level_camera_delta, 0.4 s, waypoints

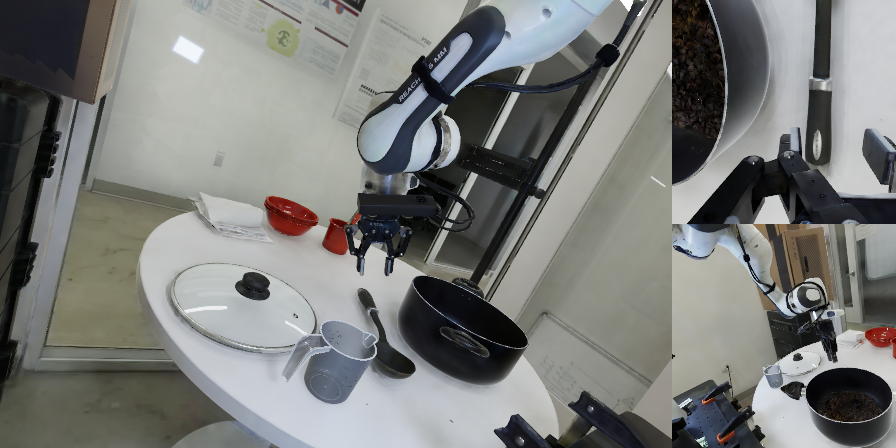R 185 240 710, 33 94 1, -94 33 -8, 46. Camera 338, 10 24 96, 92 -38 0

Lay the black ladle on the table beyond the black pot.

R522574506501499502501
